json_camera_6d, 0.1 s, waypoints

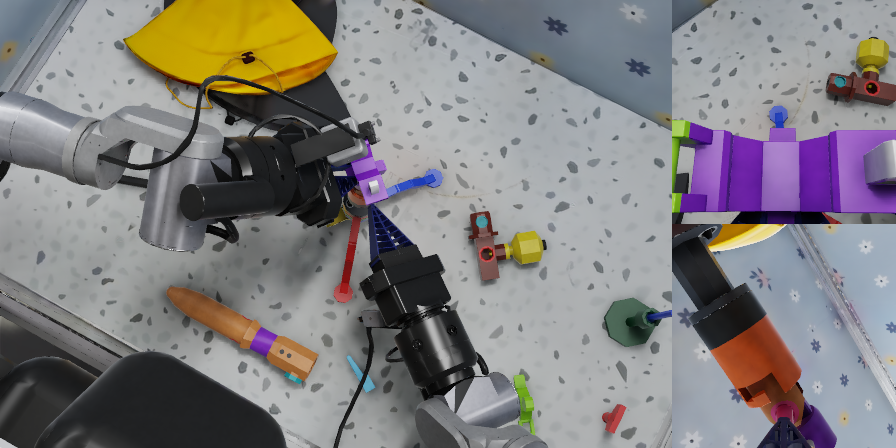R 49 -15 1147, -42 -86 30, -81 19 -56, 0. L 24 -64 1074, 67 -9 74, 31 94 -17, 14. Camera 1317, 0 -18 -98
{"right": {"position": [0.049, -0.015, 1.147], "rotation": [-0.418, 0.477, 0.773, -0.808, 0.194, -0.556], "gripper": 0.000}, "left": {"position": [0.024, -0.064, 1.074], "rotation": [0.677, -0.341, -0.653, 0.312, 0.936, -0.165], "gripper": 0.014}}

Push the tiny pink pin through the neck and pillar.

{"right": {"position": [0.052, -0.014, 1.145], "rotation": [-0.451, 0.398, 0.799, -0.805, 0.205, -0.557], "gripper": 0.000}, "left": {"position": [0.024, -0.064, 1.075], "rotation": [0.679, -0.345, -0.648, 0.314, 0.934, -0.168], "gripper": 0.000}}
